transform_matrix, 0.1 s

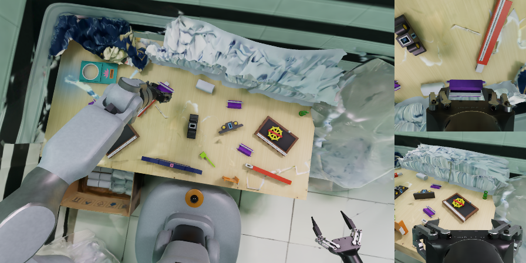R 300 -460 265, 76 29 -58, 35 -94 0, 102. L 673 191 174, 38 -16 -91, 40 92 0, 65. Camera 473 15 987, 6 2 -100, 15 -99 -1
right matrix: 0.543 0.351 0.763 0.300 0.203 -0.937 0.286 -0.460 0.815 0.000 -0.580 0.265; gripper: 0.102
left matrix: -0.833 0.400 0.381 0.673 0.366 0.916 -0.162 0.191 -0.415 0.004 -0.910 0.174; gripper: 0.065

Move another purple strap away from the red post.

left matrix: -0.895 0.218 0.389 0.654 0.151 0.969 -0.197 0.241 -0.420 -0.117 -0.900 0.168; gripper: 0.024
